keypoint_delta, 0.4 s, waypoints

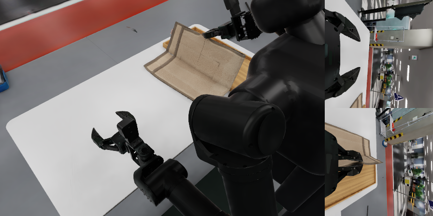R 201 659 1027, -54 56 62, 76 1 65, 9. L -214 716 576, -67 12 73, 73 -6 68, 95. Camera 853, 0 75 66, 100 0 0

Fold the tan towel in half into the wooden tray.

R543493552507498509494497497
